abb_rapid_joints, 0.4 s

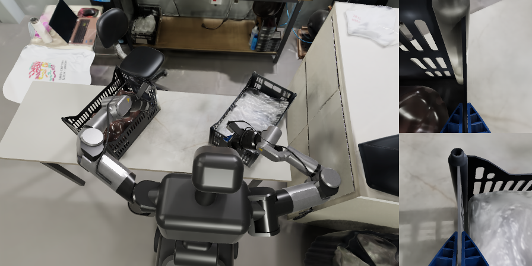R joints -43 -79 32 -130 98 -51 92, 374 -98 148, 35 59 -73, 86 -52 -1, 4. L joints -94 84 -101 -79 -48 -33 -61, 556 332 147, 58 -30 -76, -45 -90 2, 4. Camera -163 19 1234, 46 2 -89, 8 -100 2
T_ROB_R: MoveAbsJ [-42.6,-79.1,32.1,-130.3,97.8,-51.1,91.5], vmax, fine, tool0;
T_ROB_R: g_MoveTo 4.2;
T_ROB_L: MoveAbsJ [-94.0,83.6,-101.3,-78.8,-47.5,-32.9,-60.7], vmax, fine, tool0;
T_ROB_L: g_MoveTo 4.4;

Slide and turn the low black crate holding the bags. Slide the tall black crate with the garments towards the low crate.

T_ROB_R: MoveAbsJ [-46.8,-74.3,34.2,-129.0,104.3,-54.3,99.3], vmax, fine, tool0;
T_ROB_R: g_MoveTo 0.0;
T_ROB_L: MoveAbsJ [-96.1,82.9,-101.6,-81.6,-48.7,-31.6,-63.0], vmax, fine, tool0;
T_ROB_L: g_MoveTo 0.0;
